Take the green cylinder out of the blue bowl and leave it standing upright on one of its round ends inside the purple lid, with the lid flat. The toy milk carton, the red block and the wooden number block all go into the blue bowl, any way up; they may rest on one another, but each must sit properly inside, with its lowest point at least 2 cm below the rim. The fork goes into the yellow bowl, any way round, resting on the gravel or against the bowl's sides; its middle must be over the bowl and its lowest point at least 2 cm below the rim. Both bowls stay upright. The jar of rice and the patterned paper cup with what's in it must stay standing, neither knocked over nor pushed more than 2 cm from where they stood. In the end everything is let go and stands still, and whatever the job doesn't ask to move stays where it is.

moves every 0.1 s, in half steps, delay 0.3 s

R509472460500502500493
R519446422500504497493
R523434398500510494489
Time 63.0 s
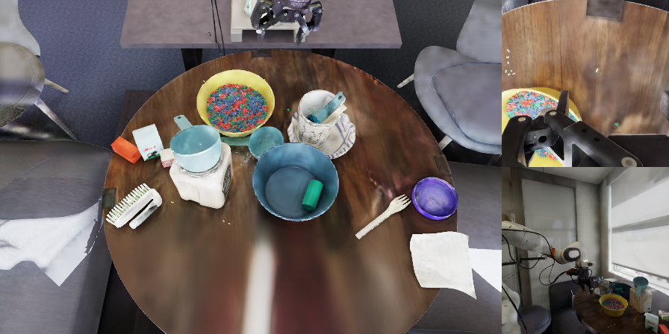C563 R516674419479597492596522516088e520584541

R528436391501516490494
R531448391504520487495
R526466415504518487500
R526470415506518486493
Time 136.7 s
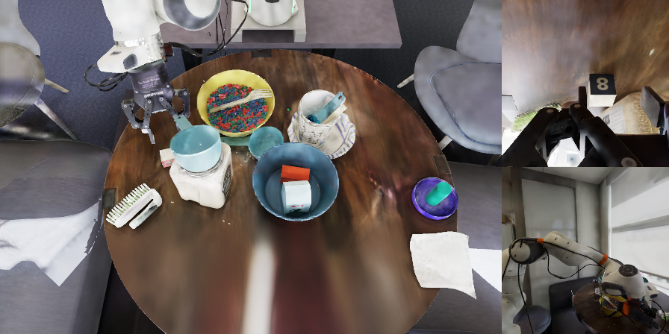C563 R454690365513584447597501525057e501594494

R496498473494502497500
R496500476
R497502483
R499502490
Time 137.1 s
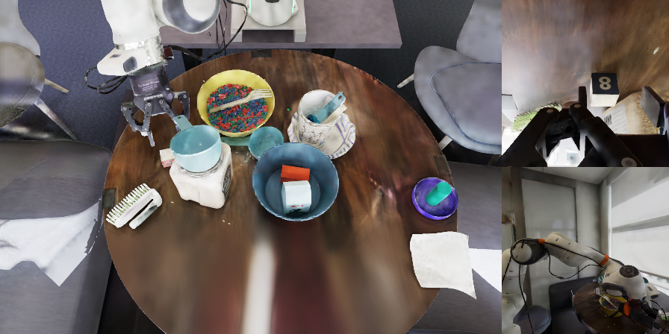C563 R454690363513583446597501525057e500595493

hold
hold
R503496503
R503498503
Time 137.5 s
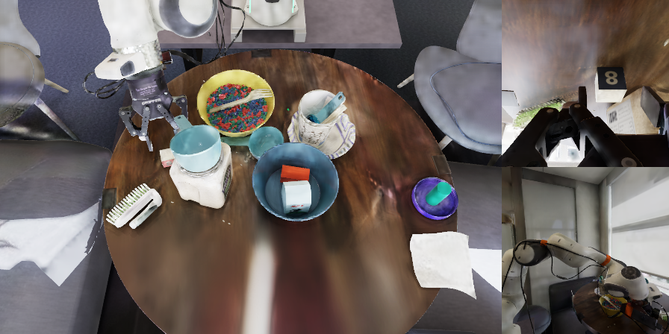C563 R453691361514582445597500524057e500596491

R501498504
R501498504
R500498506
R500498506
R500498506
R500498506
R500498506
R500498506
R500498506
R500498506
R501500504
R501500504
R503502506
R501502504
R503502503
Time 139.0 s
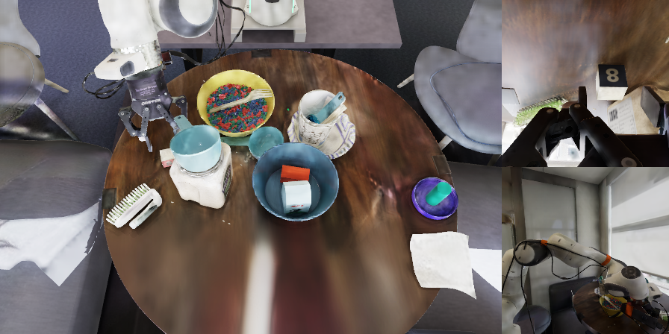C563 R454690361513582445597501524057e500596491

hold
hold
hold
hold
R500512492500498500500
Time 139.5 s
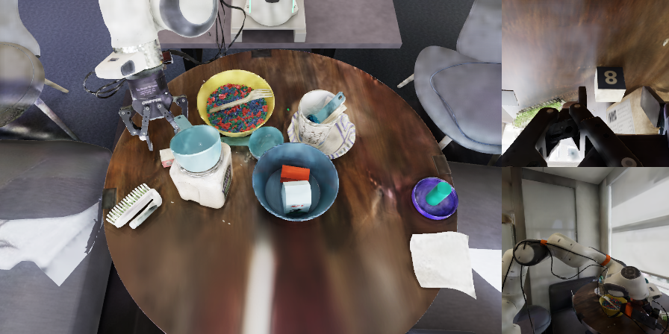C563 R454691361514582445597500525057e500596491

R502526484
R502534479
R502542473500496500500
R499536473499498499490
R495524475497498500490
R493514473497500500487
R493506473497500500495
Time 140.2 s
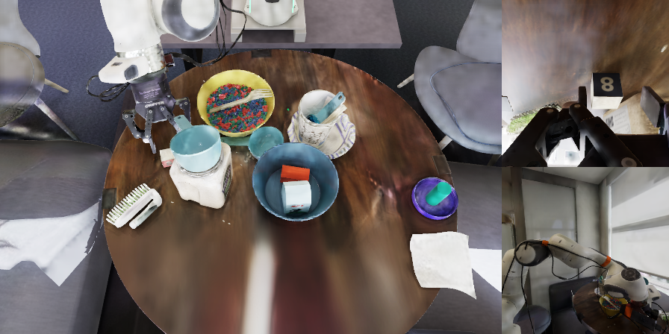C563 R455694361515583446597500526054e500596490

R495504475497500500489
R495504475497500500494
R495506477497500500460
R494508483497500500465
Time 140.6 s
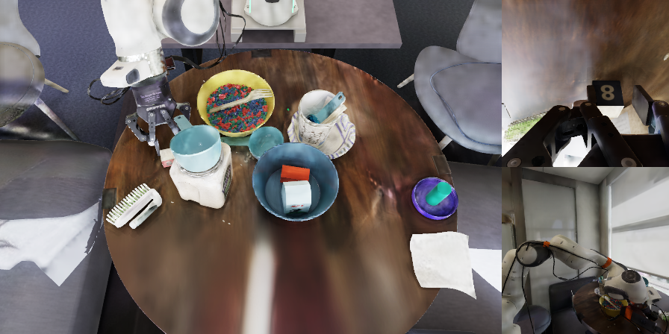C563 R455695361515583446597500526039e499597489

R494506491500500500468
R496506499500500500471
R497506503500498500471
R499506507501498499471
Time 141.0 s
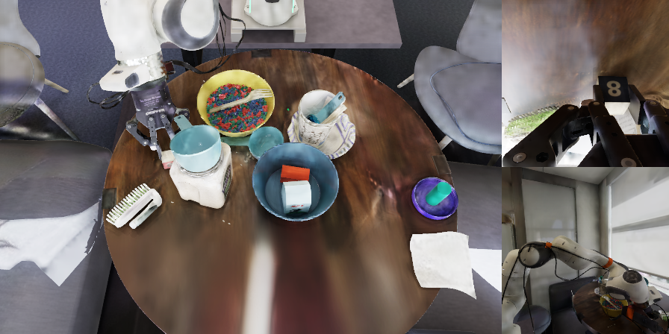C563 R455695358514582445597500526029e499598488

R499506507
R500506506
R501506507
R503506506
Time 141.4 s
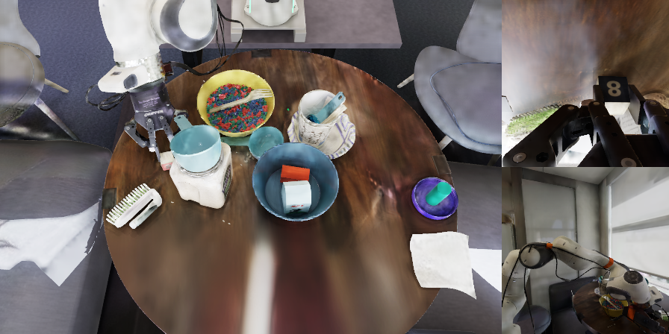C563 R454695357514582444597501526029e498598487

R503506506
R503506506
R497474537
R491442568
R494414602
R500388629
R512402609
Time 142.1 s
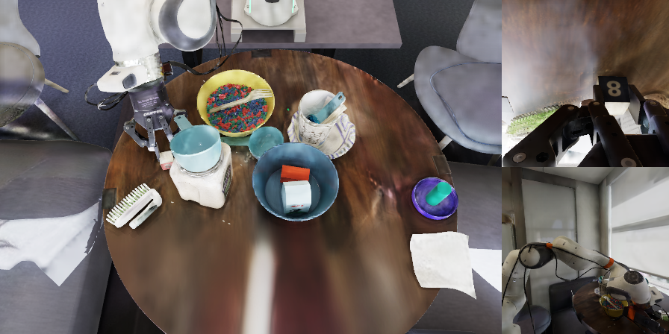C563 R453695359515582445597500526029e499597490

R534400615
R553404619
R574418598504500504490
R593426577506504503490
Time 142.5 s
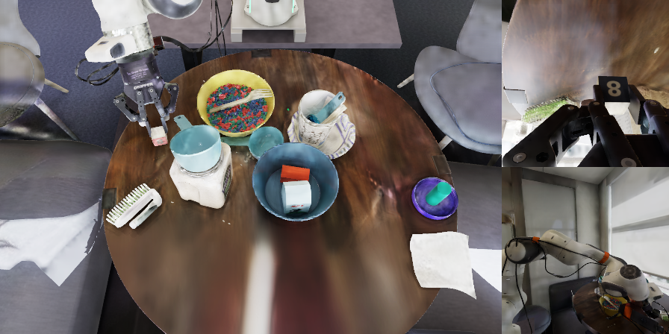C563 R451683371516581444597499526029e501591500

R601436555506506503490
R609454525513508502490
R605466504518512504490
R599474487521516504490
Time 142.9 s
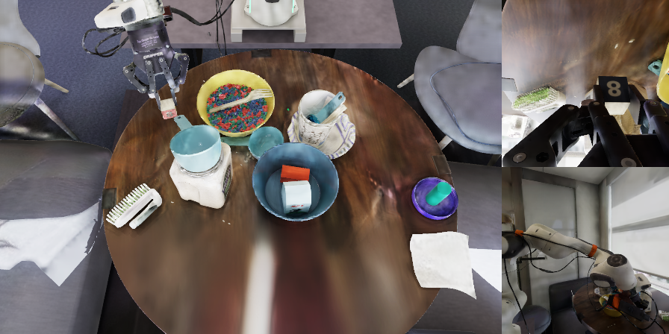C563 R460674380516582445596500527029e507587511

R594480472523518506490
R587478462523520506490
R581478454524520504490
R577480444524520504490
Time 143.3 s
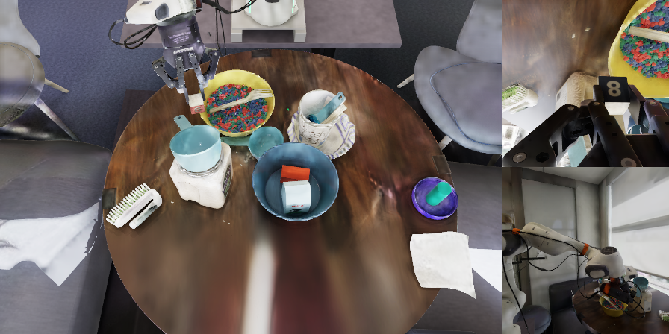C563 R476672378513587453597499523029e511585514

R574484438524520504490
R571486433523520506490
R570488431523520506490
R570486428523520506490
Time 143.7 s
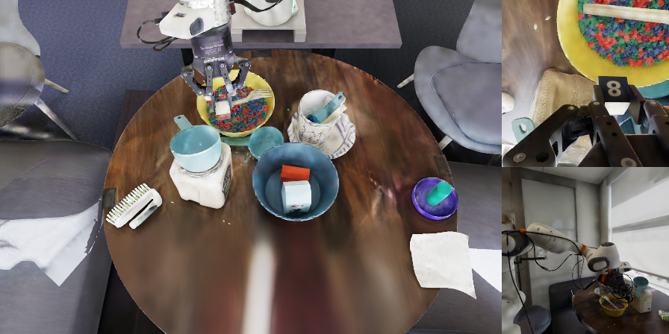C563 R489671372508593464599498516029e512587509

R570484428523520506490
R570482426523518506490
R570480423521518507490
R570480423520518509490
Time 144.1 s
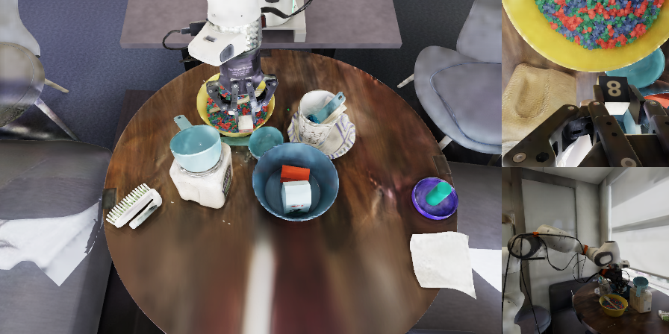C563 R501672364505597475599497510029e512590499

R567496423514516509490
R563508424507512507490
R553516431501510507490
R531508449501508507490
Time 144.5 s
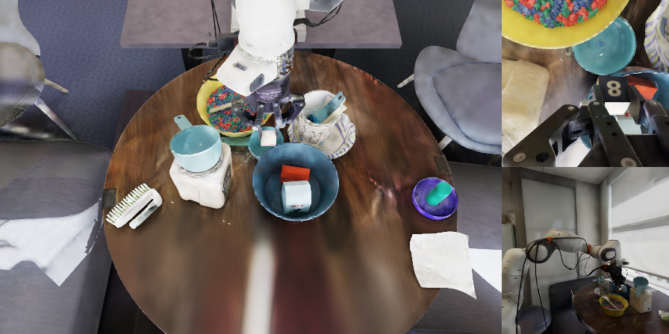C563 R512673356503599486600497504029e512597486

R514510466499508507490
R503508480499508507490
R497510489499508507490
R497508489496508507490
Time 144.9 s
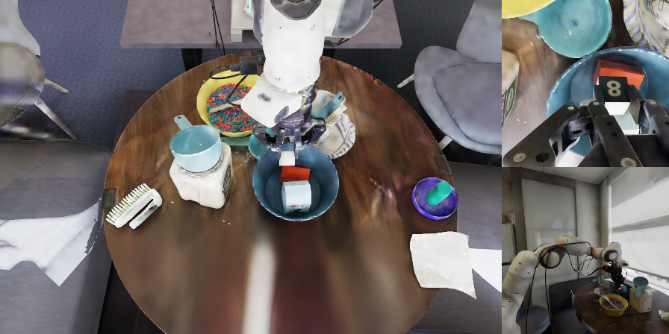C563 R520679348503599488600497503029e513603477

R497504489494508508490
R497500489494506508490
R497498491494506508490
R497498491494506508490
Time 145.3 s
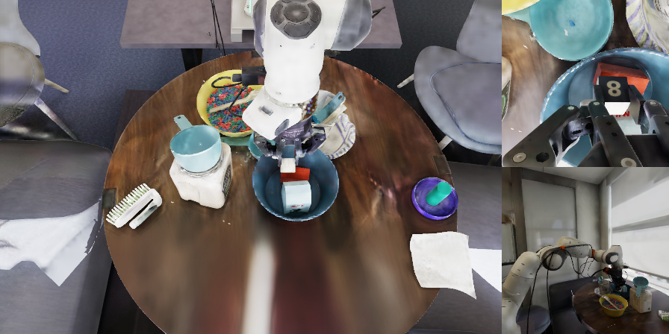C563 R520684348504599489600497503029e513605475

R499502493494506508490
R499508493494506508490
R499508496496506507490
R500508497496506507490
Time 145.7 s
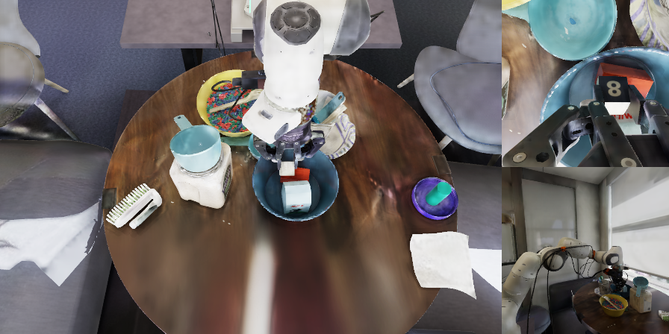C563 R519685347503599489600497503029e513606474

R499506499496506507490
R499506499496506507490
R500506500497506508490
R500506500497506508490
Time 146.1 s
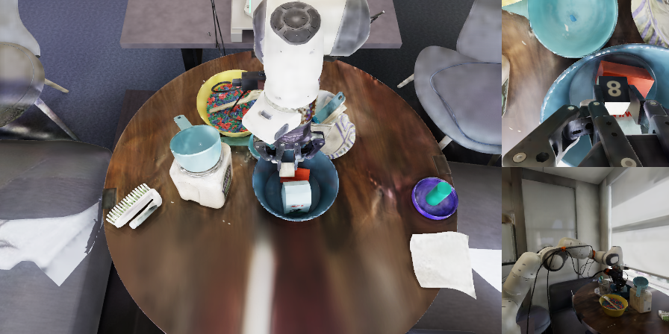C563 R519685346503599488600497503029e513606474

R499506501497506508490
R499506501497506508490
R499506501497506508514
R499506501497506508510
R499506501497506508510
R499502499496506507500
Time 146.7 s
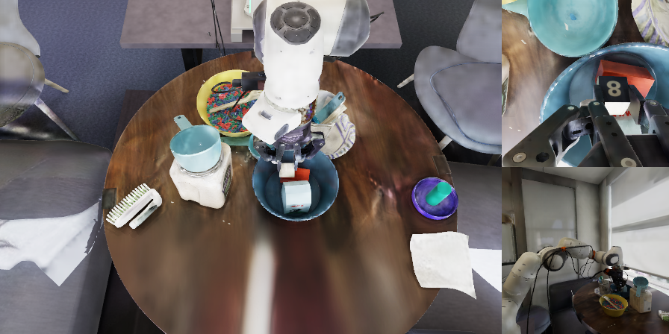C563 R519685346503599488600497503029e513606474

R500450500497506506500
R501402504496504504500
R500364508
R497344517
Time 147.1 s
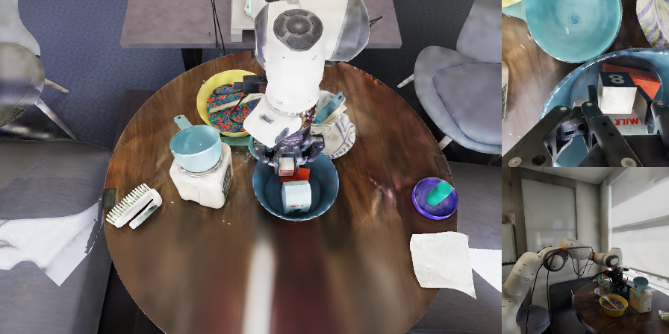C563 R519688346501599488600499501039e514606474

R497338523501502501540
R497344523503502500540
R500390517503500500540
R501434510504500499537
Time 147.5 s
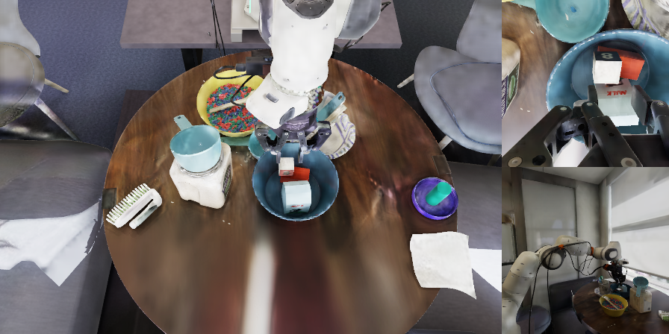C563 R519667347499599485600501500046e514604477

R503472506504500499528
R501488504504500499520
R503492503504500499511
R503490503
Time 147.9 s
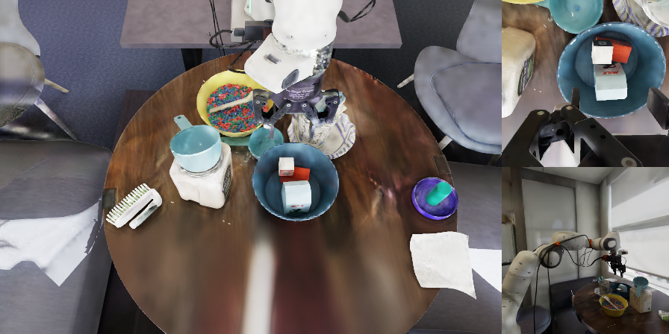C563 R519657348499599485600501500077e515603478

R503490500
R501490499
R501494499
hold
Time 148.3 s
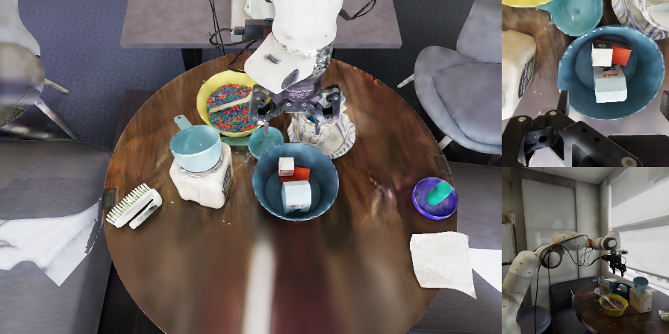C563 R519657348499599487600501500088e515603477

hold
hold
hold
hold
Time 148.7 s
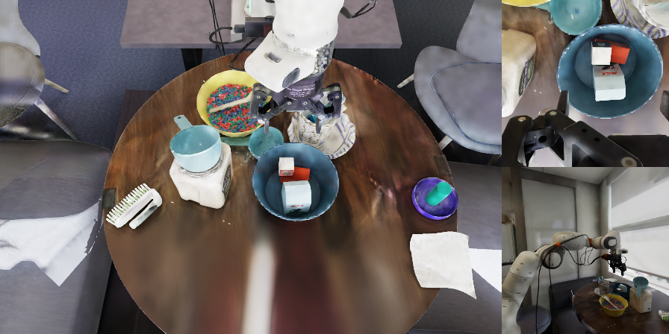C563 R519656348499599487600501500088e515604477

hold
hold
hold
hold
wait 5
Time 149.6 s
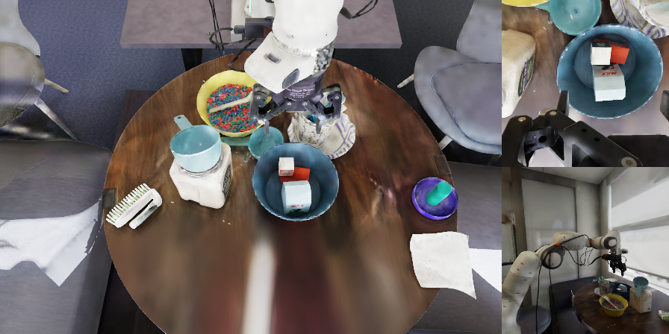C563 R519656348500599487600500500088e515604477

hold
hold
hold
hold
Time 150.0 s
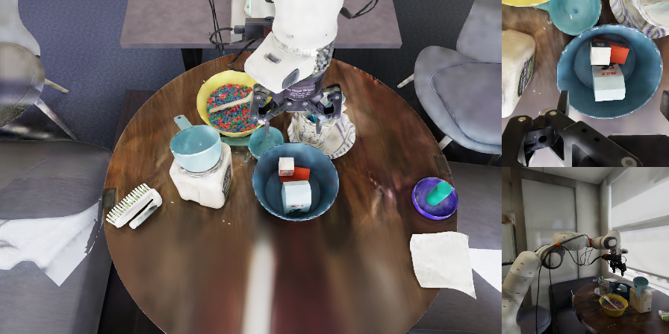C563 R519656348500599487600500500088e515604477

done
